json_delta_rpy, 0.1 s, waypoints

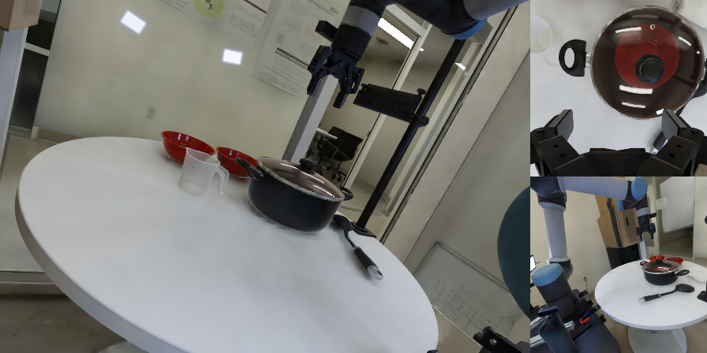R 602 -99 315, 0 0 -100, -4 -100 0, 85. Camera 61 456 280, 73 -65 -24, -54 -75 39

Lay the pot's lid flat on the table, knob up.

{"arm": {"position": {"x": 15.0, "y": -6.0, "z": -12.0}, "rotation": {"roll": 0.1, "pitch": 0.1, "yaw": 1.8}}}
